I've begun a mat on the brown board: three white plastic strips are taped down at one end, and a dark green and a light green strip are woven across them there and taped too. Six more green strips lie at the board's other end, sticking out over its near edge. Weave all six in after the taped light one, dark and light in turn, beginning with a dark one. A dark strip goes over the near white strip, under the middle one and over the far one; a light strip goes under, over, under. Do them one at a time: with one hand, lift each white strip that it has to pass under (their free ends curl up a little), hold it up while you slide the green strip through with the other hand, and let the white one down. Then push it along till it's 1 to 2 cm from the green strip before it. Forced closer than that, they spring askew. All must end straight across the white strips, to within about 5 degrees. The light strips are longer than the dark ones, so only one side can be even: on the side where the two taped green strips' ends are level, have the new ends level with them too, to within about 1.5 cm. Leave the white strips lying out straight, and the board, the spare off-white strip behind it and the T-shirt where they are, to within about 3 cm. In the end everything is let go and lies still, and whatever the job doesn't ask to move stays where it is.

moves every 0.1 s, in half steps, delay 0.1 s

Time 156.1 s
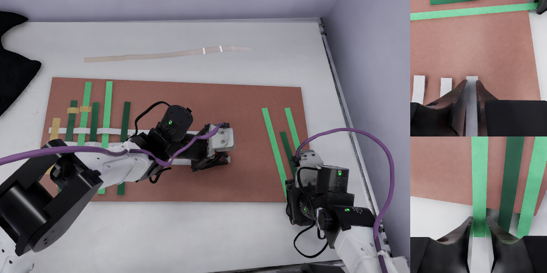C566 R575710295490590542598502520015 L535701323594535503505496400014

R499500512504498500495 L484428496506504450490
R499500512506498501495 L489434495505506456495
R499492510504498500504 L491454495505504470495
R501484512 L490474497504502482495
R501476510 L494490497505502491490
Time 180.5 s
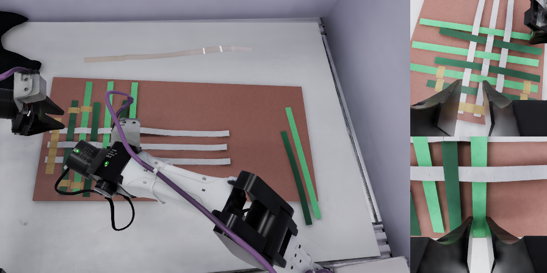C566 R476707308500591542600499503015 L443679335587547516520498402031

hold
hold
hold
hold
hold
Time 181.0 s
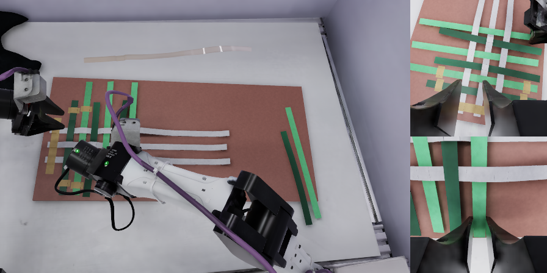C566 R476707308500591542600499503015 L443680335587547516520498402031

hold
hold
hold
hold
hold
hold
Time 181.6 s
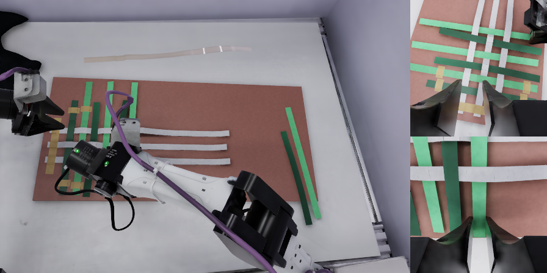C566 R476707308500591542600499503015 L443680335586547516520498402031

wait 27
R500500500500502500514
R500500500500502500512
R500500500500500500509
hold
R500496498
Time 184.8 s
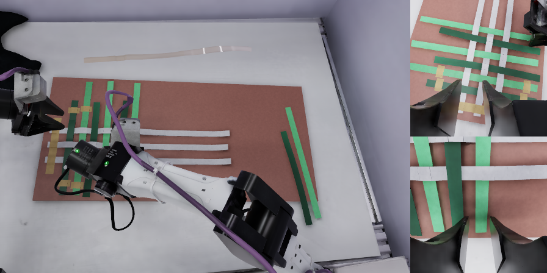C566 R476707308499591542600499503026 L442680335586548516520498402031

R501492494
R501484488
R502474484
R505464476 L512502501
R506456468 L526504501
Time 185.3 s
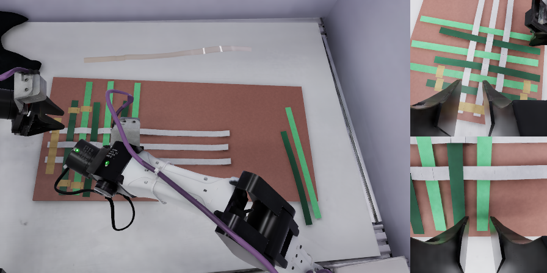C566 R476706308499591542600501502026 L442680335586548516520498402031

R522458466 L554508500500502500500
R540462468 L576510501
R543474475 L568506504500502500500
R559484481 L569506510502500502500
R566494485498498496500 L569508516502500502500
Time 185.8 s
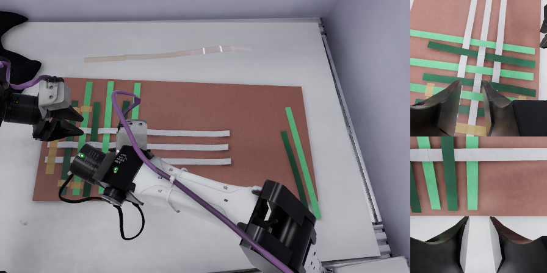C566 R480698303497591542600502503026 L454682333587548513516497401031

R582502485 L579512513
R559498491 L563508513
R557494498502494500500 L565508513502498500500
R561498499502494502500 L566506518502498500500
R584504491500492498500 L579508517
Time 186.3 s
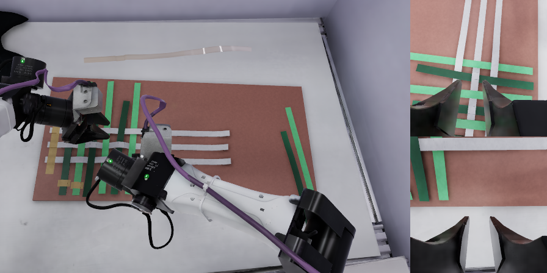C566 R493696300498590543600500503026 L467684332587549510513496401031

R565500495500494498500 L569506514
R561496497500492500500 L569510514502498500500
R561500495500490500500 L569514516502498502500
R582508489498490498500 L579520517
R565506491496492498500 L569522514
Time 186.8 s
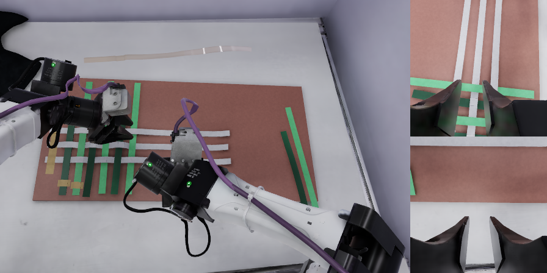C566 R508695299498590544600501504026 L481684332587549509511498401031

R563502493498490500500 L573528516498498502500
R563506493498490498500 L572530520498498502500
R582512487496490496500 L582530523
R565508491496490496500 L571520526
R563508491496490498500 L579510527504500498500
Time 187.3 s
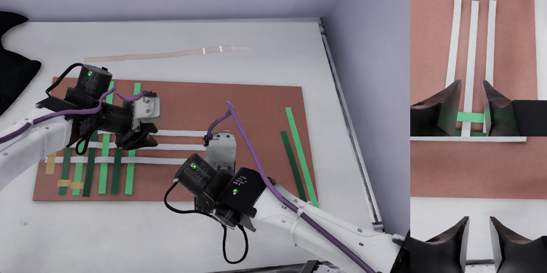C566 R524693297497589545600501505026 L495688330586551504508495400031

R566514489496488498500 L581506533
R582520485494488495500 L591510535506498499500
R566516489494490495500 L575512529
R559514491494488497500 L580514523504500500500
R564520487494486495500 L582514525
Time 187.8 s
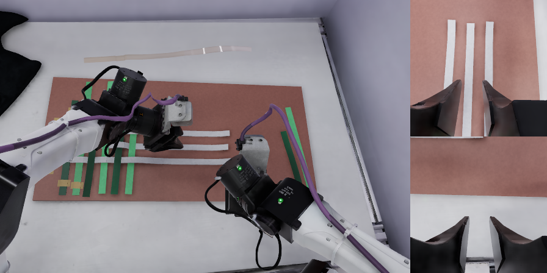C566 R538693297495588547600502505026 L509690330586551502505496400031

R583528481493486495500 L591514531504498498500
R562520487494486495500 L571516528
R558516489494484497500 L572520520504498500500
R562520487493482495500 L572522522
R571526482491484495500 L577522527506498499500
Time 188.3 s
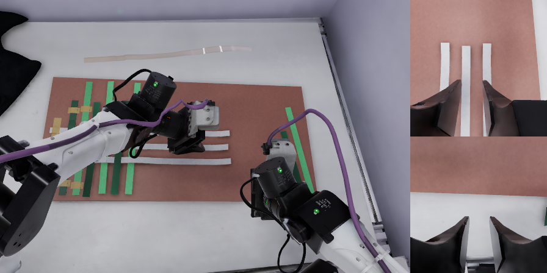C566 R552694295495588548600502507026 L522693330585552500502495400031

R579524481492484497500 L571532526504496498500
R575522480490480497500 L566538520
R557524478488478497500 L552532520504496496500
R559524479488476497500 L544532523504496496500
R551524480488474499500 L537526526507496495500
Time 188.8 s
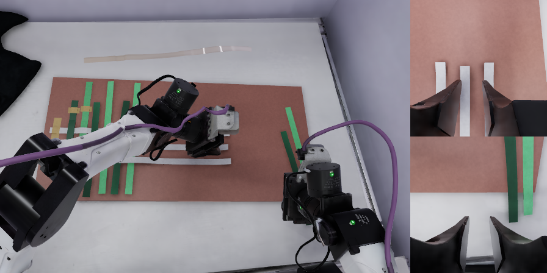C566 R569695294498587549600500504026 L531699330585553499502495400031

R540522482488476503500 L533520528507496495500
R534524484490478503500 L527520525507496495500
R522526486491474505500 L526516521507496495500
R520530486491478505500 L524514521507496495500
R513526491493480505500 L522514521507498495500
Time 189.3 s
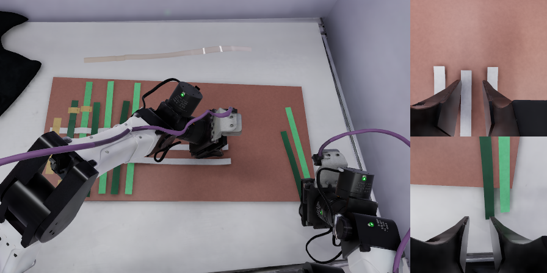C566 R580697292497588548600499508026 L533702331585553500503495400031

R502526496493480505500 L520516518506498497500
R496526500495482507500 L518518518
R498526502497486508500 L516516516
R500526502497490508500 L518514516504498496500
R497520506497490508500 L518512516504498496500
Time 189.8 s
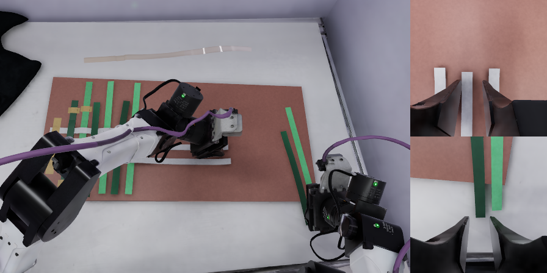C566 R584700290496588546599498512026 L534703331585553500503495400031

R493522507497490508500 L516512516
R491524507497490508500 L516512516
R489524505499490508500 L516512516
R489520505499492508500 L515510514
R489514507499492508500 L511502511
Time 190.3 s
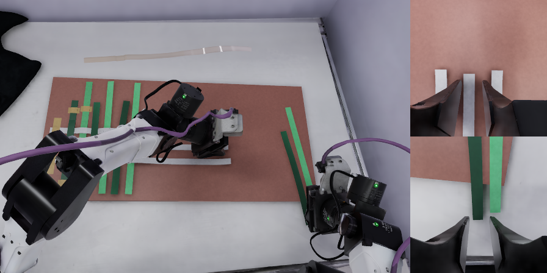C566 R584703290495589546599498513026 L535704332585552500503496400031

R489510507499492508500 L507494507
R489510507499492508500 L504496504
R487510505497494508500
R487510505497494508500
R490510503497494506500
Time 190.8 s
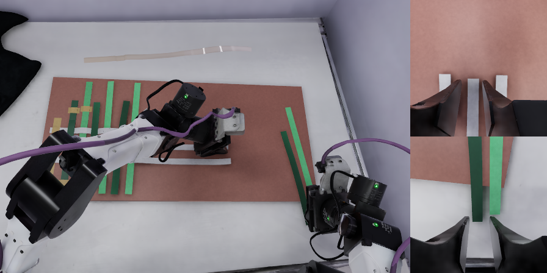C566 R584703291494588546599499514026 L536704333586551502504497400031

R492506501500496504500
R496502502
hold
hold
hold
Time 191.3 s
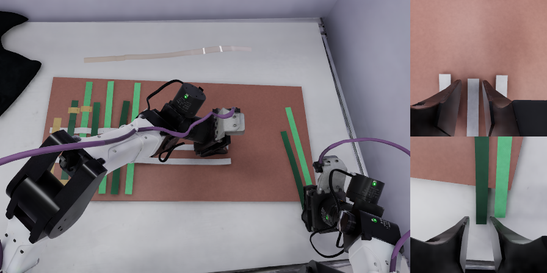C566 R583705291491589544599502516026 L536704333586551502504497400031

hold
hold
hold
hold
R500504498 L500500498500500500477
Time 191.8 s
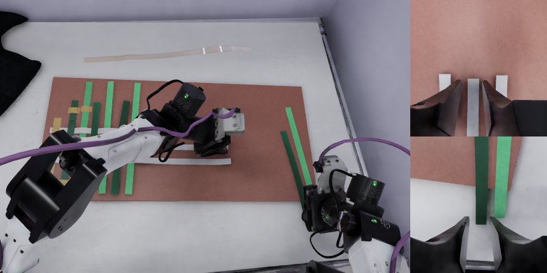C566 R583705291491589545599502516026 L536704333586551502504497400031

R500506498 L500500498500500500477
R500514500 L500500498500500500483
R502520500 L498500498500500500495
R502526502 L498500500500500500495
R502528502 L498500500500500500495
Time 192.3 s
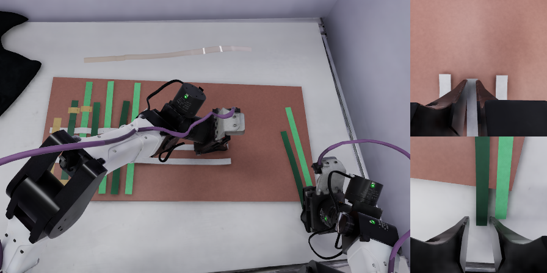C566 R583706290491589545599502516026 L536704333586551502504497400014

R504522504 L498496500501500494490
R503516506 L498490498501500488490
R503508506 L496478500501500476504
R504506504 L496466496502502466500
R504502504500502500483 L488452497501502458500
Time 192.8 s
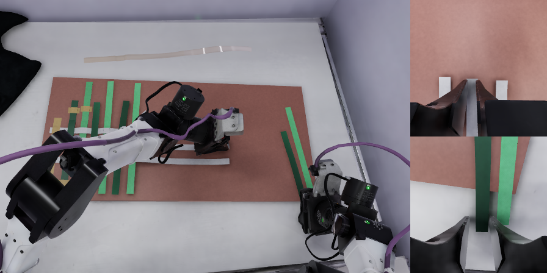C566 R583710291491589545599502516026 L537704333588547502504498400014

R502502502498502500483 L484438498502502452490
R500502500498502500488 L480426498502502450490
R500502500498502500494 L478414497502504446490
R500502498498502500494 L482416498503504452490
R500502498498502500495 L486418496505504456490
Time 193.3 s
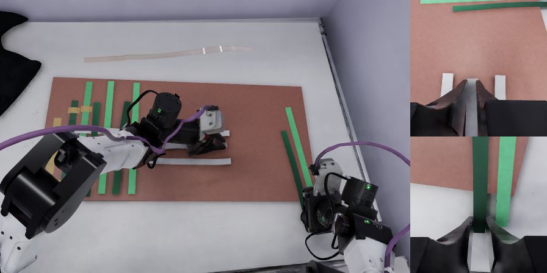C566 R583710291491589546599502516015 L534700333597525504505495400014

R502494498498502500504 L494432495508506469490
R502486498 L492452497506504481490
R502478498498502500490 L490472499503502490490
R502470498 L488484499503500494490
R504466500498502500504 L488488501
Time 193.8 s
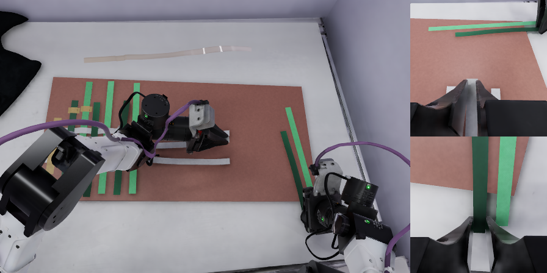C566 R583710291491589545599502516015 L534692333599510502503496400014

R506464503 L488488501
R506466505 L490490501
R506466505 L494488499
R506464505 L498488500
R507466505 L500488500
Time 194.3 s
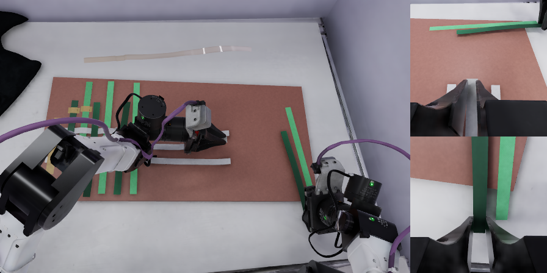C566 R583707290490590543599503516015 L533693333600509503503496400014

R507470505 L500486500
R506476505 L500488500
R506480505 L500488500
R505480507 L500494500
R507478509
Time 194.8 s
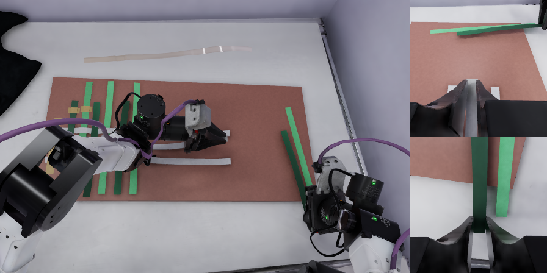C566 R583705290490590542599503516015 L533691333600508502502497400014

R505480509 L500504502
R506488505 L500506502
L500506502
L500504502
L500504502
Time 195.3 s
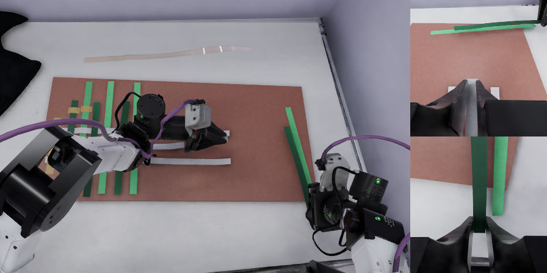C566 R584703291491589545599502516015 L533690333600508502502497400014

L500506502
L500504502
L500504502
L500504502
L500504502
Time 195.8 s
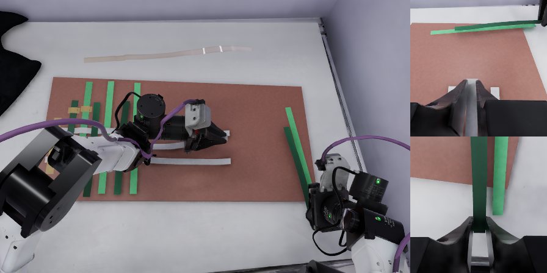C566 R584703291491589544599502516015 L533690333600508502502497400014

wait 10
R490500501
R482500500502502500500
R460498499502506500500
R440498497502510500500
R424502493502514502500
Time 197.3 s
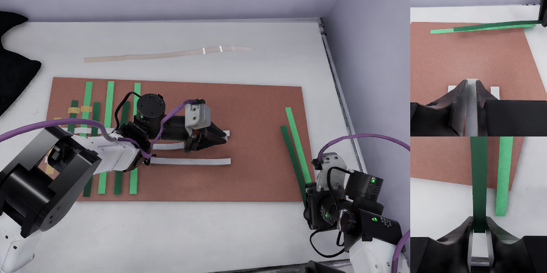C566 R581702292491589545598501518015 L532691333600509502502497400014

R421508487498522504500
R423512483496528504500
R425514483496532502500
R427512488498534502500
R426508492500538500500
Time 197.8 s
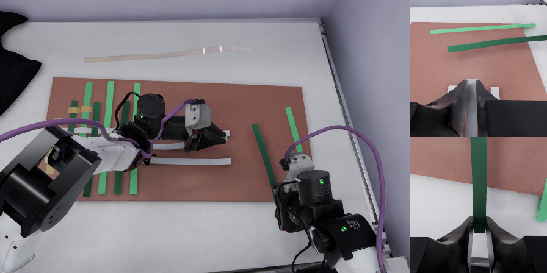C566 R563701290490588546598501520015 L532691333600509502502497400014

R449502502504536500500
R444490512510534503500
R436484517511534505500
R438484517514528504490
R426486514512522503490
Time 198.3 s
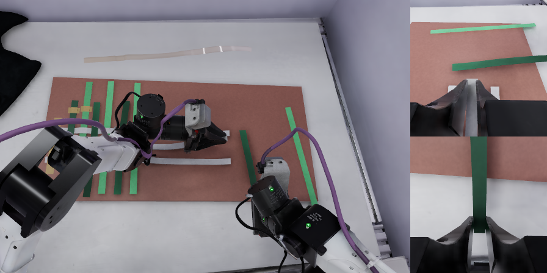C566 R550702288496590543599500510015 L532691333600509502502497400014

R426492512510524503504
R438488511510520503500
R434494513507518505500
R436500513508516503490
R435510509504512502490
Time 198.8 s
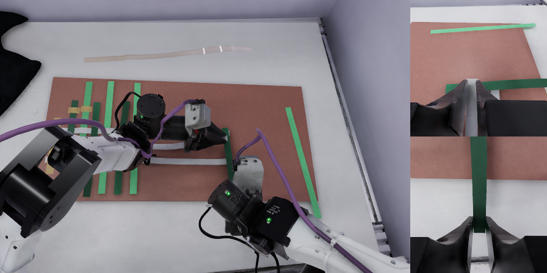C566 R537702288499590544600499505015 L532691333600509502502497400014

R435514509502510502504
R455512509502510502500 L504508500499500506490
R467508508504508502500 L506514501499500512490
R481502506504506502490 L512528499499500526490
R490498503506506503490 L518538498502500536490
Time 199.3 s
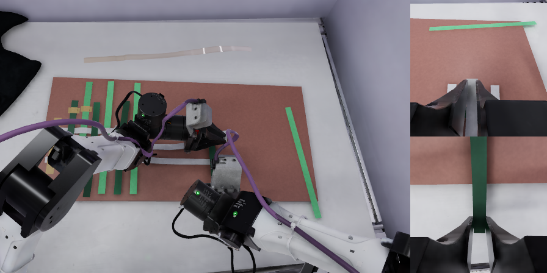C566 R527705289500591542600499502015 L533692333599512502502495400014

R494496503506504503504 L518536500504500537490
R496496504504504500500 L512530501506500535490
R498496502 L502518500505500523518
R498496502504504500490 L498508498504500515518
L498498498505500507516
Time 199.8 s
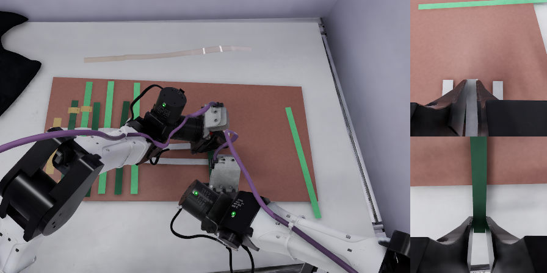C566 R526705289499591542600500501015 L535699333595530502503495400022

R502498502504502498504 L500490496
R504498502 L504484496
R504498502 L504482496
R502498500500500498490 L506480497
L504480498
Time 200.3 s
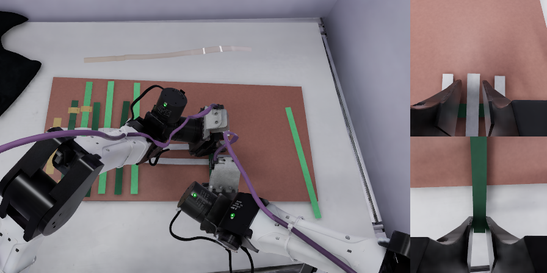C566 R526705289500590544600500500015 L535701333594533502504496400031

R502500498500500500504 L504480498
R502502498 L498474500
R504502496 L492470501
R504502496498500498490 L474464499
R504502496 L458466495
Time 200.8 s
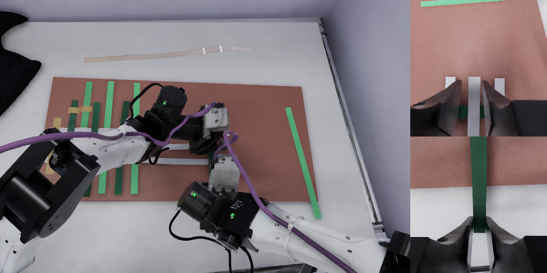C566 R526705289500590544600501500015 L535697333595532503504498400031

R504502496498500498504 L430472494496500504500
L408484491493500505500
L411500490491502507500
R492502503500500500490 L409510484489504509500
R485502506 L410518480489504509500
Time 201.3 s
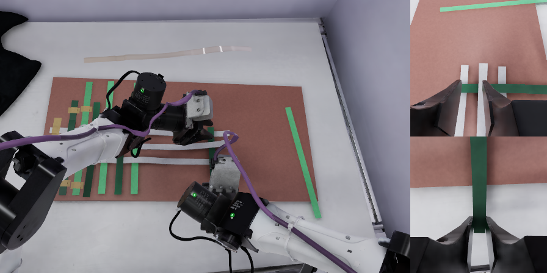C566 R526705289500590544600500500015 L523687336595531507507502400031

R477502509500500500504 L400522474487504511500
R477498511 L420522475489504509500
R464498518 L420516477489506507500
R453498523502500502490 L418518475489506507500
R440500529 L405522471487506509500
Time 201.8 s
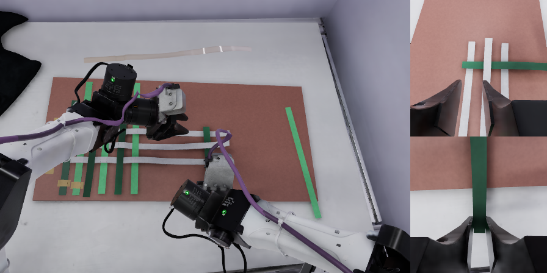C566 R523705290501590543600499500015 L509684337593535509509503400031

R451500525502502502504 L418522475485504506500
R449498526 L419520473485506506500
R444498528 L421522467485508506500
R434498533502502502490 L409522465483506506500
R447502526 L423520469485506504500
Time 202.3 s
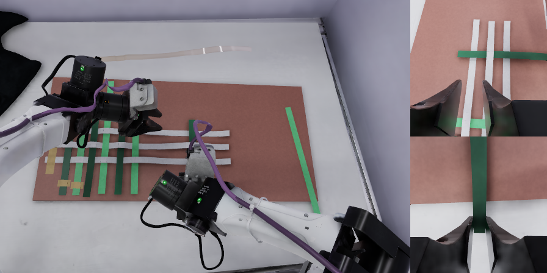C566 R513706295501590543600499500015 L493683338591540511511503401031

R451502523500500500504 L423514469486506502500
R451502521 L425514467486508502500
R441500525 L415508470486506502500
R451502521500502500490 L432502476488506499500
R458504515 L434494476490506499500
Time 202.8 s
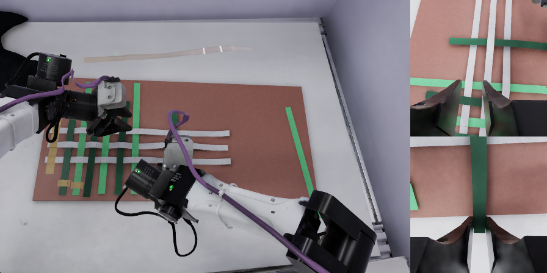C566 R501706300500590543600500500015 L476683338588545512513502401031

R460504514498502500504 L435492474488506497500
R450504514 L420492475488506497500
R460502512 L438496477489504495500
R464504514498500498490 L441500473487506494500
R468502516 L449506468485506494500
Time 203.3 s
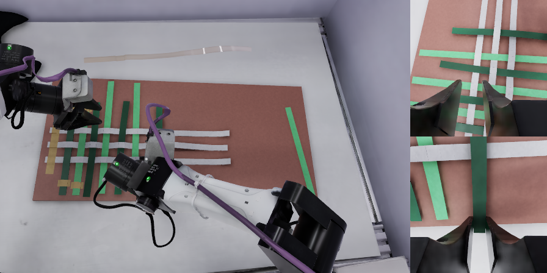C566 R492706303500590543600501499015 L461680339586548515514505401031

R465502520498500498504 L451504472483506494500
R469504525 L455512475481502492500
R477504528 L469520474479502492500
R479502528498500498490 L483526472477504491500
R483504526 L495526477479504490500
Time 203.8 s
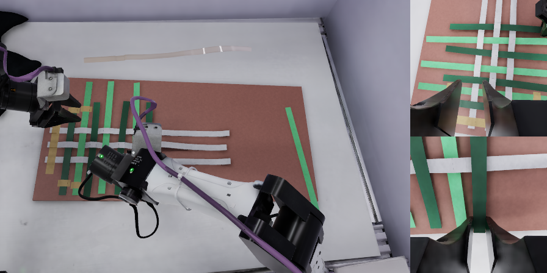C566 R486706306500590543600500499015 L451677338585550515513507401031

R484502520498500500504 L500524482479502490500
R493502509 L502526482479500490500
R498502500 L504526484479500490500
R501504492498500500490 L504526486481498490500
R501504494 L503524488481498490500
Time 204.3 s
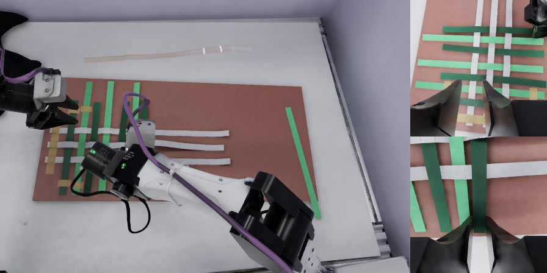C566 R483707308500590543600500499015 L450677337585551512511506401031

R505504493498500500504 L505522489483498490500
R503504488 L505514489487498490500
R505504489 L505504491493500493500
R505504491500500500490 L505500493494500495500
R507504493 L503502494
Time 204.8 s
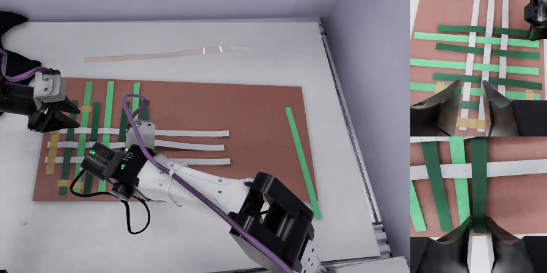C566 R483707307500590543600500499015 L451679336587548510512499401031

R507504493498500498504 L500504496
R507502495
R507502495
R505502494500500500490
R504502496
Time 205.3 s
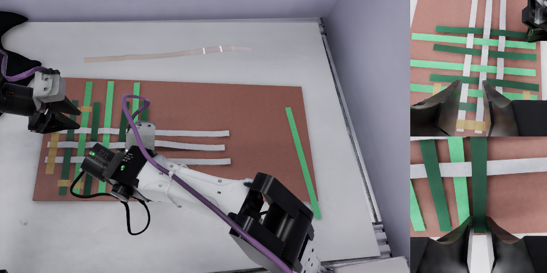C566 R483707307501590543600500499015 L451679335588547509511498401031

R502500496500500500504
R496494502
R496492502
R496492502500500502490
R496492502
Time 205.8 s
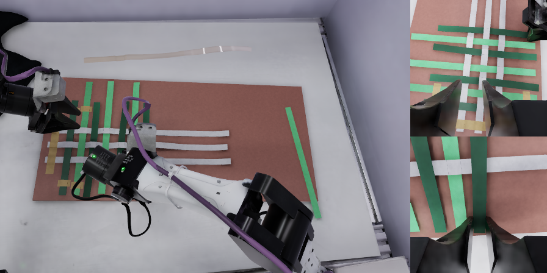C566 R484708306502591542600498499015 L451679335588547509511498401031

R496492502500500502504
R496492502
R496494502
R496492502500500502490
R496494502
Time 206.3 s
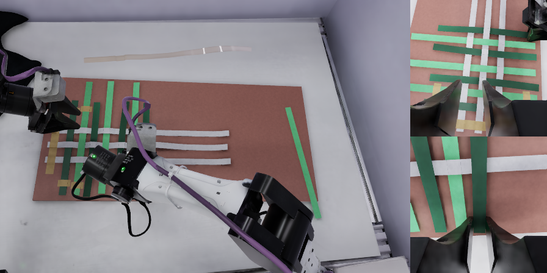C566 R484708306502591542600498499015 L451679335588547509512498401031

R496494502500500504504
R496494502
R496494502
R498496502500500502490
hold
